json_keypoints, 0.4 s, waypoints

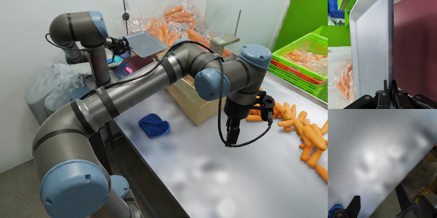R 405 -400 402, 0 0 -100, -64 -77 1, 88. L 420 641 221, 84 15 -52, -51 -9 -86, 7. Camera -12 -742 991, 33 65 -69, 89 -45 0
{"right": {"points": [405.3, -399.5, 521.5, 439.2, -358.5, 401.2, 370.4, -441.3, 401.8]}, "left": {"points": [318.7, 622.7, 283.3, 413.2, 639.5, 210.0, 426.7, 641.9, 232.8]}}

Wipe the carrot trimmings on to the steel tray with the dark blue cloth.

{"right": {"points": [405.3, -399.4, 521.5, 439.2, -358.5, 401.3, 370.6, -441.1, 401.8]}, "left": {"points": [318.8, 584.8, 216.0, 414.8, 601.6, 145.4, 425.0, 603.4, 162.5]}}
